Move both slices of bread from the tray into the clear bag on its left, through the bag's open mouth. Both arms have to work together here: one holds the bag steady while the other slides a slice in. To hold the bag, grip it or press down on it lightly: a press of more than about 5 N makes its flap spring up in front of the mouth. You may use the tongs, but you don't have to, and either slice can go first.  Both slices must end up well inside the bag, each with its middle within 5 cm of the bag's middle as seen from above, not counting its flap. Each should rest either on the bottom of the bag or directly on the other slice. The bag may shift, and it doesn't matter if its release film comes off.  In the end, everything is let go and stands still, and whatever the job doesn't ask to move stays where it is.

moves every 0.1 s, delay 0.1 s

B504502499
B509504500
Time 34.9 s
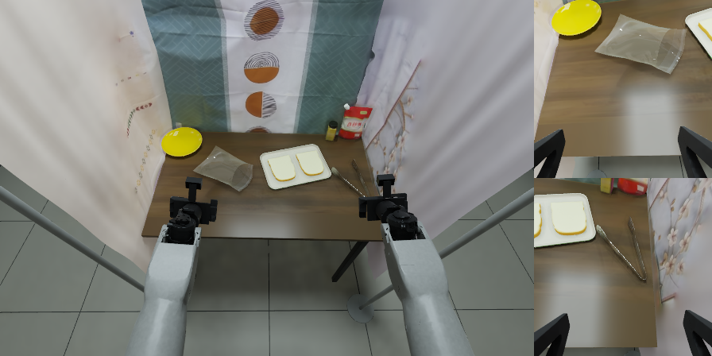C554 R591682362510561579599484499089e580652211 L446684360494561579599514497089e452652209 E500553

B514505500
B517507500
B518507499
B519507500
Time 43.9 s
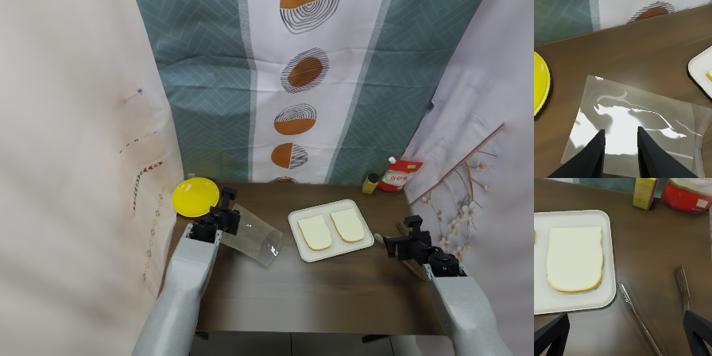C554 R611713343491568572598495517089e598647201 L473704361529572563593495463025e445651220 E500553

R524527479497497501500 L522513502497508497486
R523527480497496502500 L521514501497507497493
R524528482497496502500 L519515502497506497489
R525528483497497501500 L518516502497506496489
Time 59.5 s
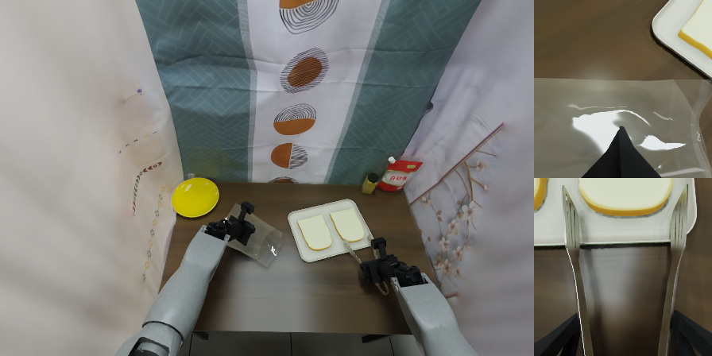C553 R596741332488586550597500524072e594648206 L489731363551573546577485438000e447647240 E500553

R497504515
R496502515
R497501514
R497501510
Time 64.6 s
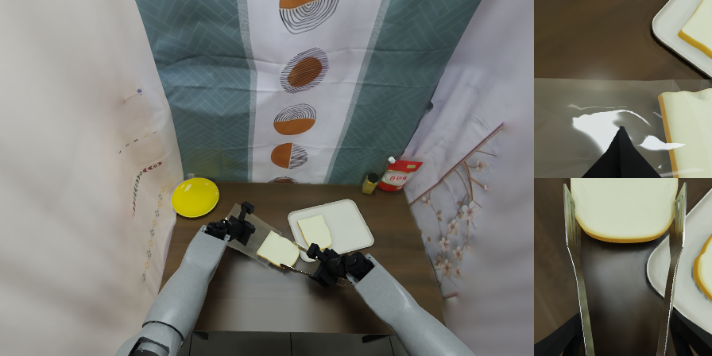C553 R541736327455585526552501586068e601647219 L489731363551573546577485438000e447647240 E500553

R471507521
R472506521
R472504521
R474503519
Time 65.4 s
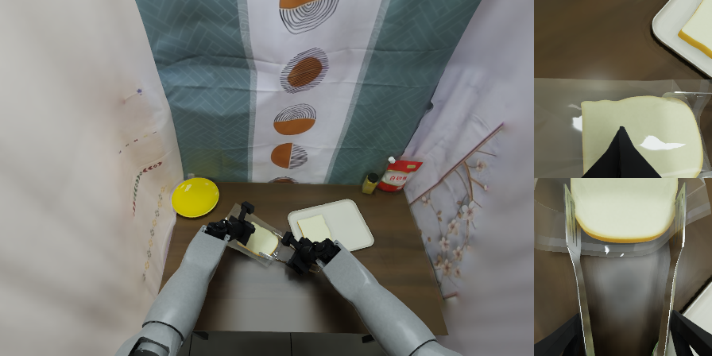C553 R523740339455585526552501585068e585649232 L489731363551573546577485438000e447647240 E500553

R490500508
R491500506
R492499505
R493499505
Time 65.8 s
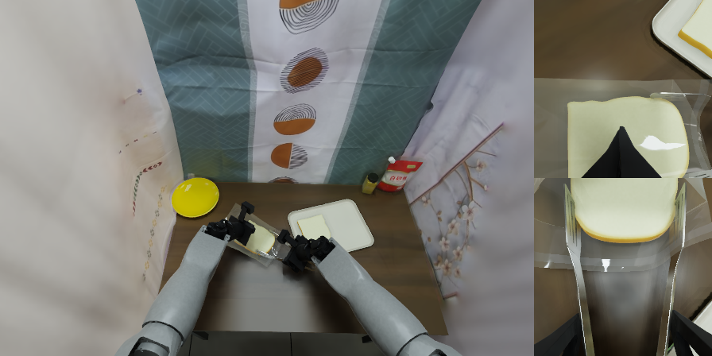C553 R521741341455585526552501585068e582648235 L489731363551573546577485438000e447647240 E500553

R493500505
R493499505
R494499504
R496499503
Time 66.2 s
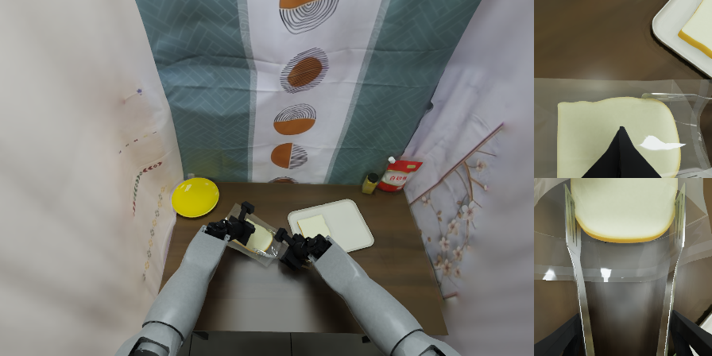C553 R519741342455585526552501585068e581648236 L489731363551573546577485438000e447647240 E500553

R498499502501500500514
hold
hold
R499500500500500500492
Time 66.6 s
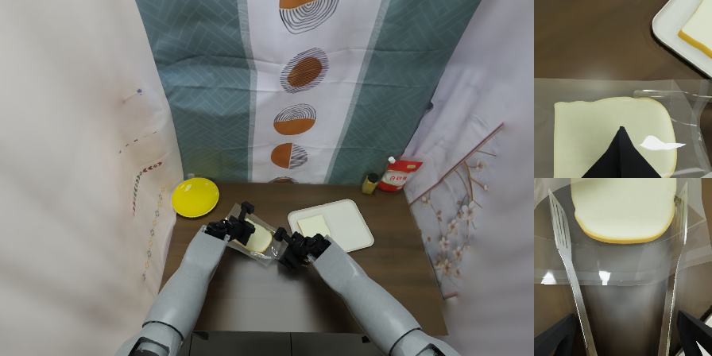C553 R518741342455585527552501585080e580648237 L489731363551573546577485438000e447647240 E500553

R499500500500500500491
R499500500500500500494
hold
hold
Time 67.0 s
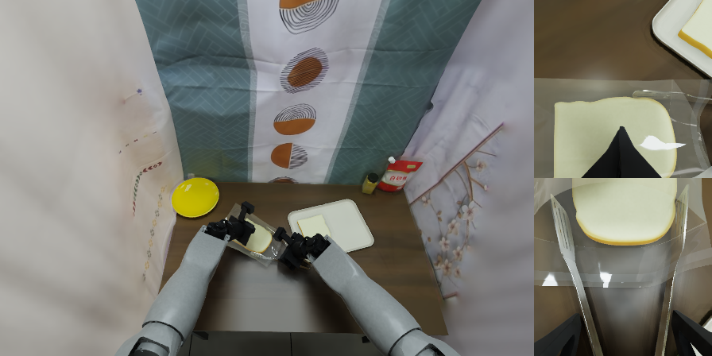C553 R518740342455585527552501585071e580648237 L489731363551573546577485438000e447647240 E500553

hold
R500500500500500500515
R500500500500500500515
R500500500500500500509
hold
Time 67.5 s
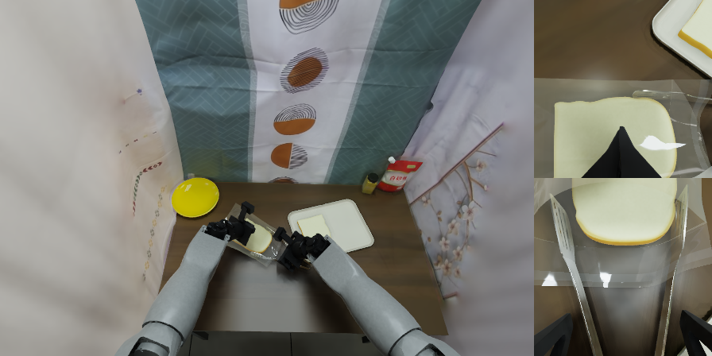C553 R518740342455585527552501585085e580648237 L489731363551573546577485438000e447647240 E500553

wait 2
R500504500502499503500
R500508501503498506500
R502511499503498506500
R503510499502499505500
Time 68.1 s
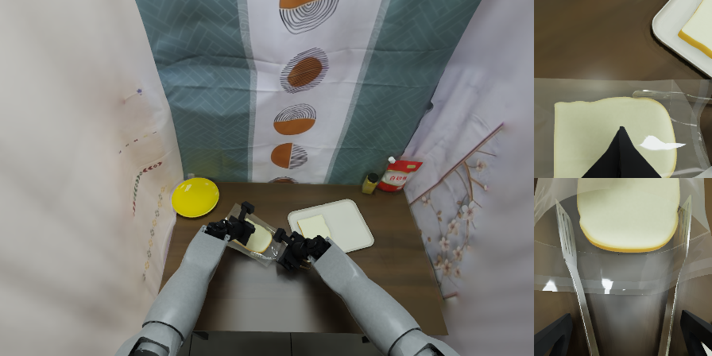C553 R517743342449581529549500587085e580648237 L489731363551573546577485438000e447647240 E500553

R502507501502499505500
R501504501502500504500
R501504501501500504500
R500505501502499504500
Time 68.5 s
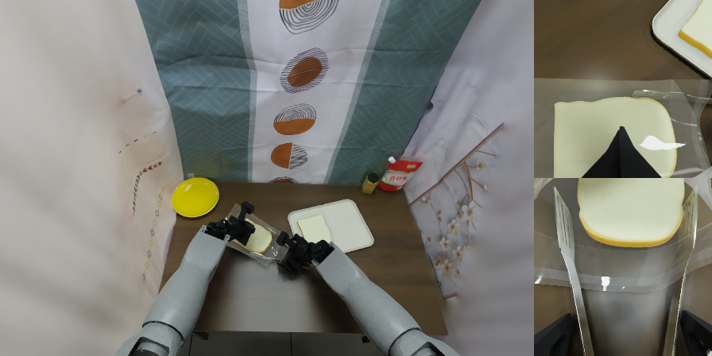C553 R517745343444577531548500588085e579648237 L489731363551573546577485438000e447647240 E500553

R500505500501499503500
R501503500
hold
hold
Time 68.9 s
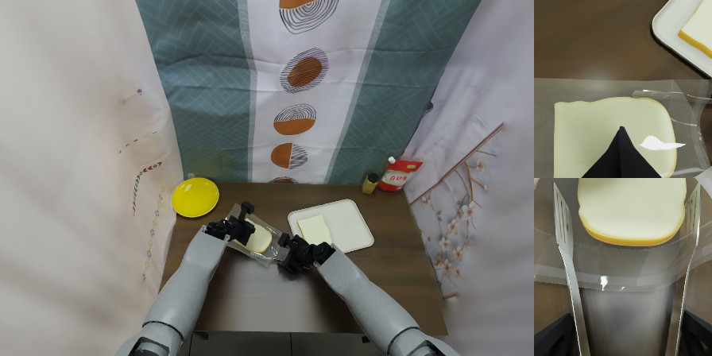C553 R518746343443576531547500588085e579648238 L489731363551573546577485438000e447647240 E500553

hold
hold
hold
hold
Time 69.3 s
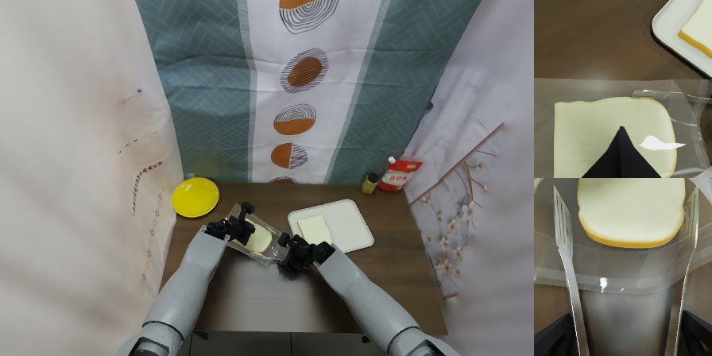C553 R517746343442575531547500588085e579648238 L489731363551573546577485438000e447647240 E500553

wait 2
R500499500
R501498500
R501498500499501499500
hold
R501500499500500500487
R502501498500500500487
R502501498500500500492
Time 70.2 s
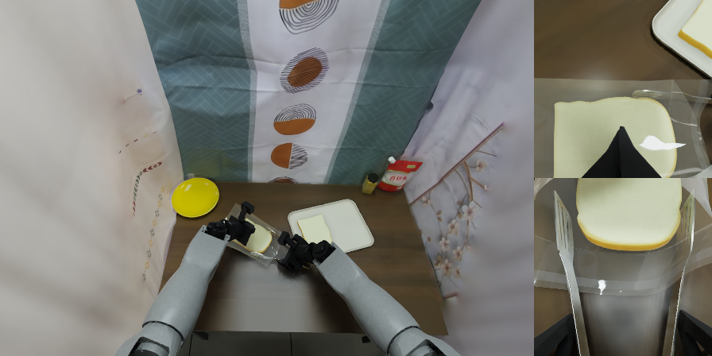C553 R517745343442576531548500588072e579648238 L489731363551573546577485438000e447647240 E500553

hold
hold
hold
R502496498497502496500
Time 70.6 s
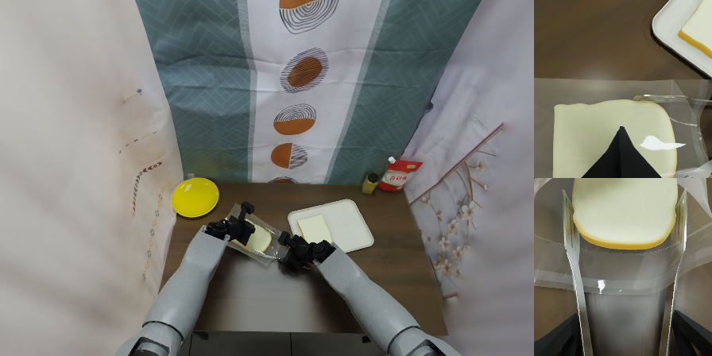C553 R518745343443576531548500588072e579648238 L489731363551573546577485438000e447647240 E500553

R503491495495504492500
R504488493496504491500
R506488490496503492500
R514494487497502495500
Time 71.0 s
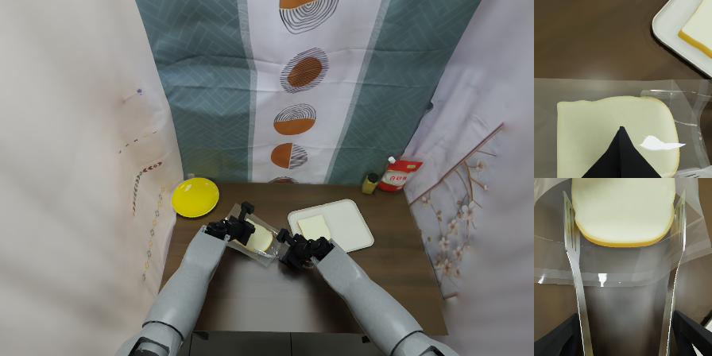C553 R520741342453584529553501585072e582649234 L489731363551573546577485438000e447647240 E500553

R519498485
R525497481500500499483
R529494479500500499483
R531484478499500500487
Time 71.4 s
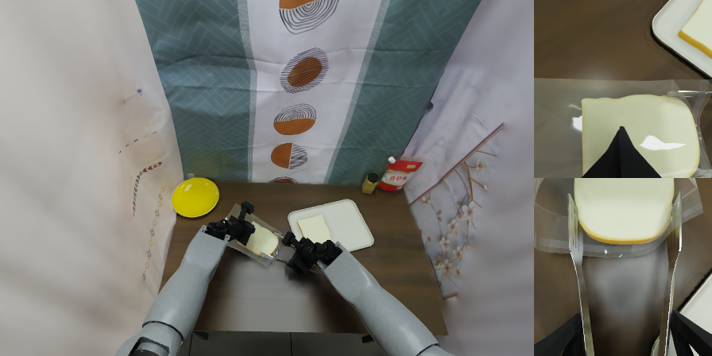C553 R528738336455584529554500584068e589648227 L489731363551573546577485438000e447647240 E500553

R532475478499499500488
R531477481500505500488
R531484482500512499490
R527494481500517499490
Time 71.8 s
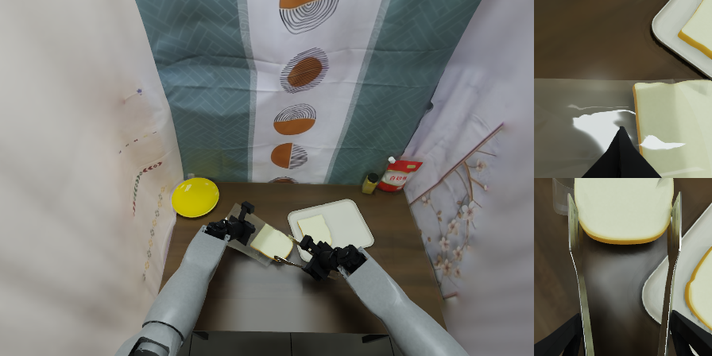C553 R541729329457585531560501580068e598647215 L490731364551572546577485438000e447647240 E500553

R524498480500519500490
R526499482500521500490 L499502498
R521498480499520501490
R516499478499519501490
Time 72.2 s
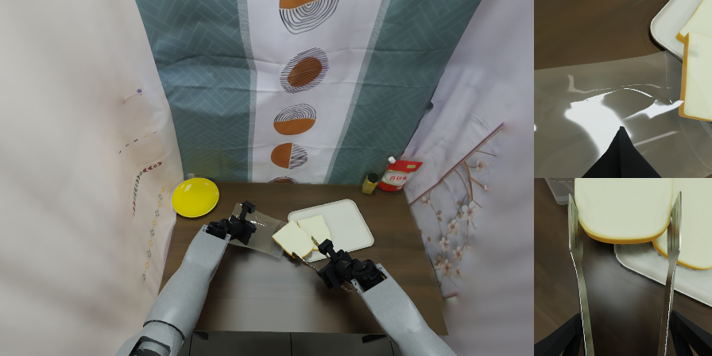C553 R554727324469585543581499559068e595648200 L490731363551572546577485438000e448647240 E500553

R516499478499519501490
R517499480499519501490
R516499483500518501490
R506500489500511502490
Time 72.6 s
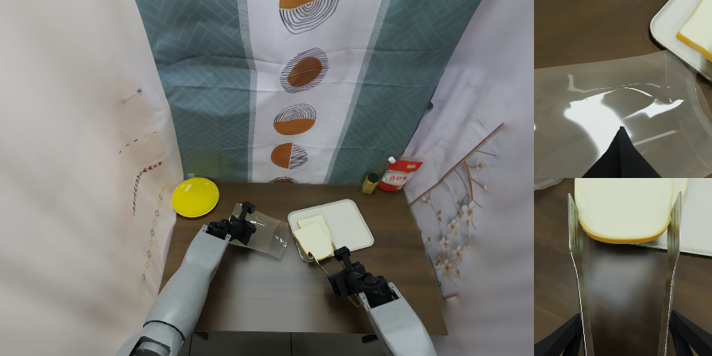C553 R564727317482585549594499535068e587647189 L490731363551572546577485438000e448647240 E500553

R500506497500507502490
R500511504500505501490
R503510509501505500490
R499507510
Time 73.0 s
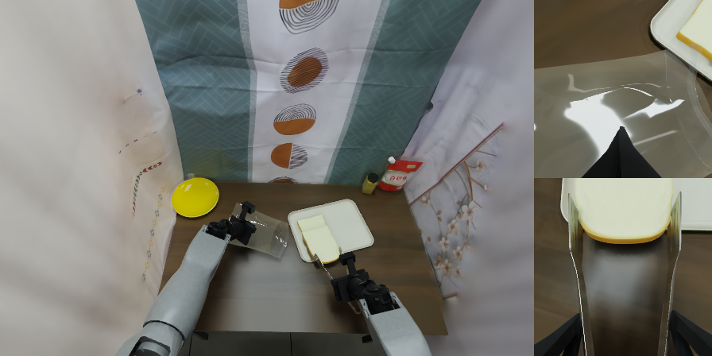C553 R565731315485586550596501527068e581648186 L490731363551572546577485438000e448647240 E500553

R497505510
R497503510
R496503509
R496504508
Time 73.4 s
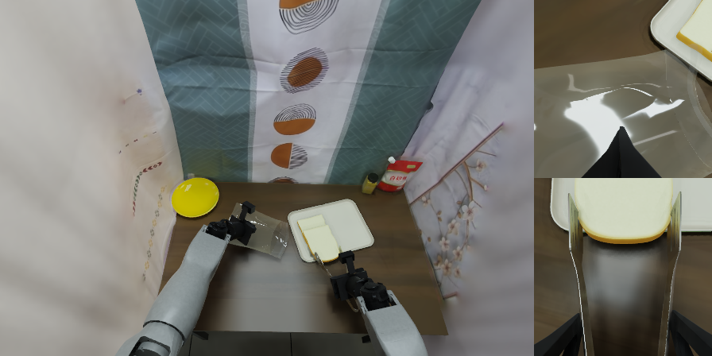C553 R565733318486585550596501526068e579648189 L490731363551572546577485438000e448647240 E500553

R496503507
R496503506
R497502504
R497501502
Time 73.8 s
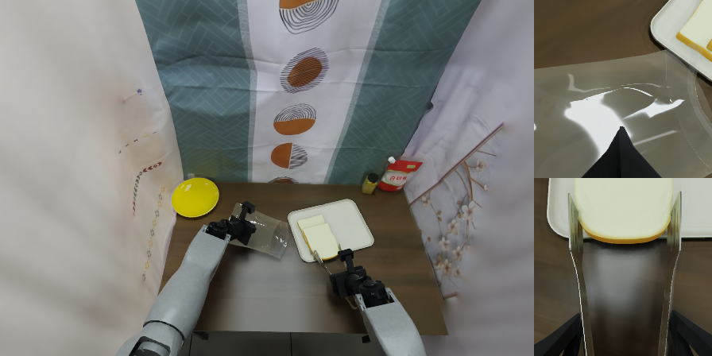C553 R565734320485585551596501526068e579649191 L490731363551572546577485438000e448647240 E500553

R497500501
R497500502
R497500501
R498500501
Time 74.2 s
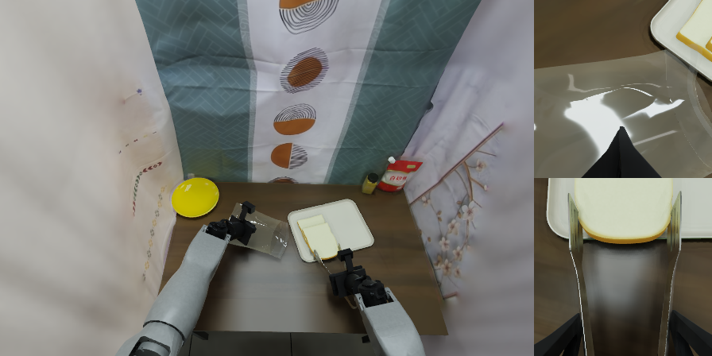C553 R565734320486585551597501526068e579649191 L490731363551572546577485438000e447647240 E500553

hold
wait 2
R500491500 L501491500
R500481500 L501483500
R504482501500493500490 L509484505
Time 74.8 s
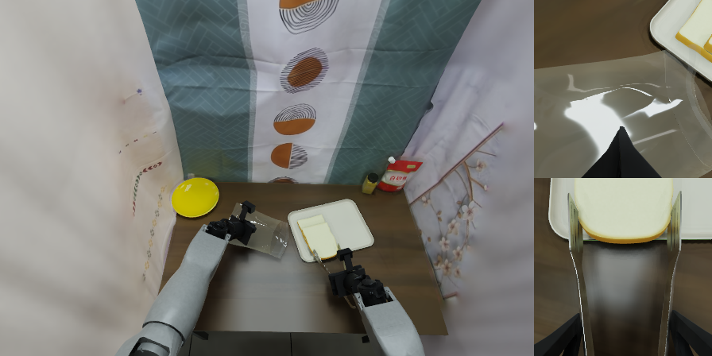C553 R564731321486585551597501526068e581649191 L491728363551573546577485438000e448647240 E500553

R508488502501486501490 L517489510
R519497501501483499490 L515499508
R526498506502483498490 L514504507
R522498509502481498490 L507507503
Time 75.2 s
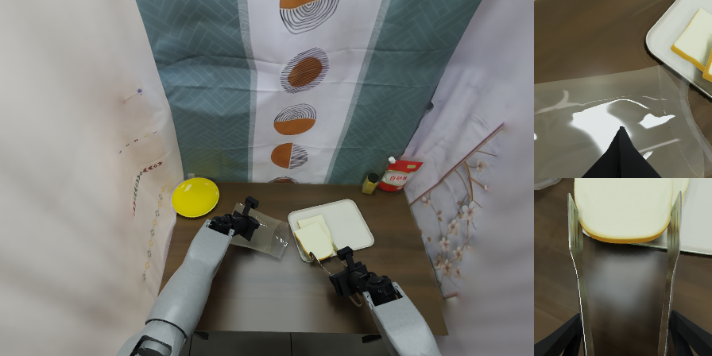C554 R562730319472584546588503547068e590647193 L490727365551573546577485439000e445647240 E500553

R517497510502480499490 L502506501
R517497512502481499490 L502502501
R517497513502482499490 L502501500
R516497515502481499490 L502499501
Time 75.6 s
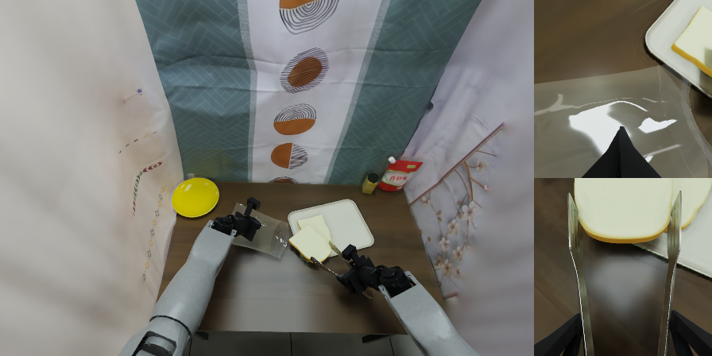C553 R569729322459583538572503569068e609643203 L495729366551573545577484439000e450647242 E500553

R514497515502481500490 L502498501
R513496517502482500490 L501499501
R512497518502482499490
R505497518502485499490
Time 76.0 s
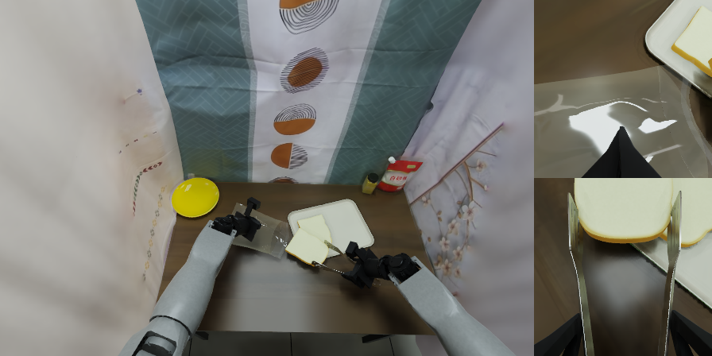C553 R571730326449582526550503587068e617640214 L495729366551573546577485438000e450647242 E500553

R501497517502490500490
R498498513501493500490
R496500507500496500490
R495500505
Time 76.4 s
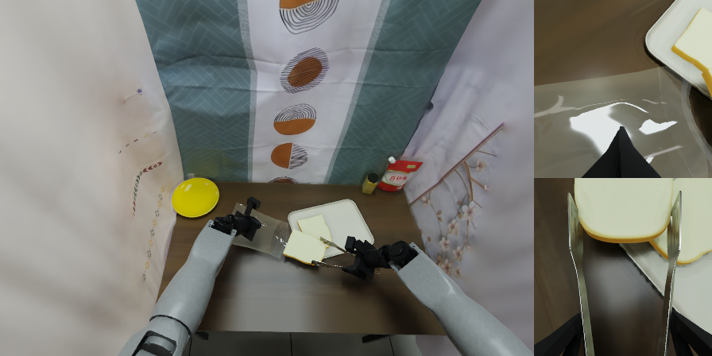C553 R570729331447582521540502592068e618640221 L495728366551573546577485438000e450647242 E500553

R494500504
R493501503
R495500503
R497499504
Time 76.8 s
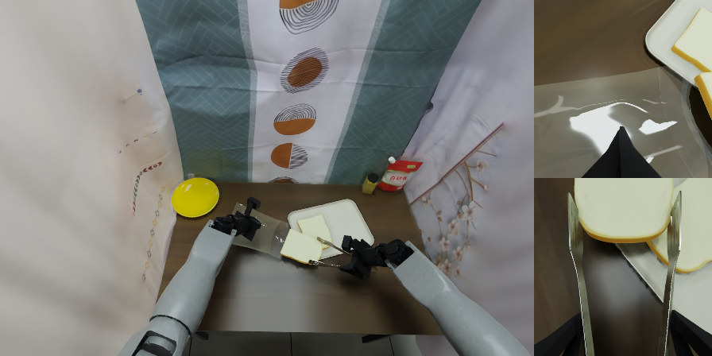C553 R568730331446582521539502592068e617640223 L495728366551573546577485438000e450647242 E500553

R499499504
R499499503
hold
hold
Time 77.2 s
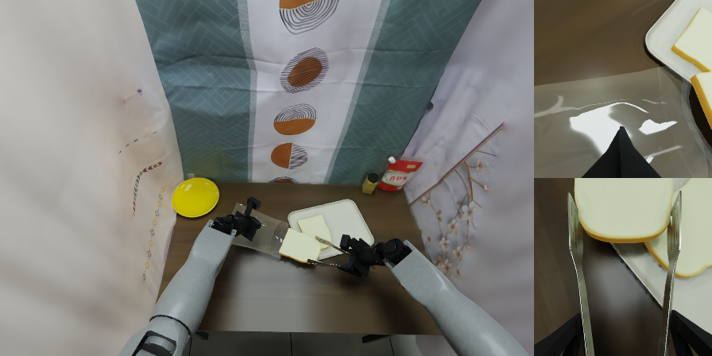C553 R567730332446582521539502592068e616640223 L495729366551573546577485438000e450647243 E500553

R502499501
R502499501
hold
L503500501
L505501503
L506501503
L505500503
L502501502
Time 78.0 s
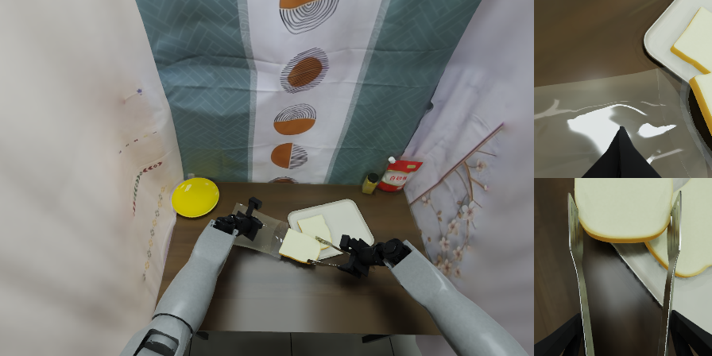C553 R567730332446582521539502592068e616640223 L496729367551573546577485438000e451646243 E500553

L500503501
L500503501
L501502501
L501502502
